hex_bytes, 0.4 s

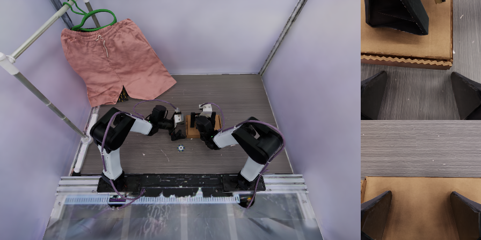R 110 806 470, -2 37 93, 100 0 2, 78. L 6 832 409, 90 42 8, 9 -1 -100, 88. Camera 855, -1 87 49, 100 1 0

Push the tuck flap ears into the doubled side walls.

7DE7FD7D37FE8128032338087FA802802803804074
